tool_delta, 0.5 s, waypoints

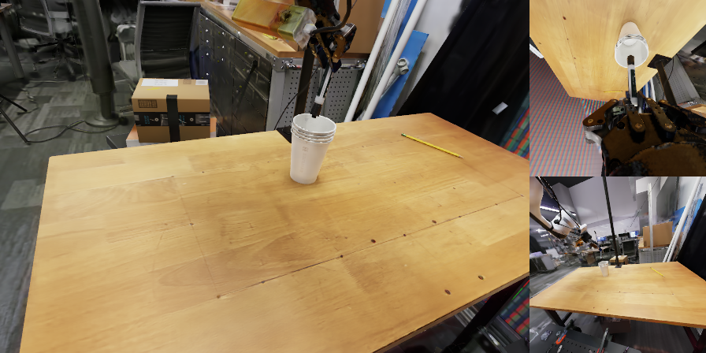R 134 132 581, 49 78 39, -64 2 77, 17. Camera 383, 6 56 83, 99 -10 0

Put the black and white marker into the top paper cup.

R544502555498500500483
